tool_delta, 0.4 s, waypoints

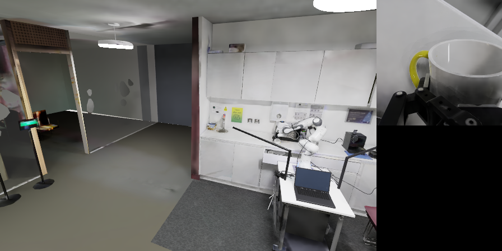R 1346 1101 2681, -5 98 20, -99 -2 -12, 83. Camera 1160, 0 30 95, 100 0 0

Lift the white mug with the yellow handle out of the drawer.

R447472509503501498460
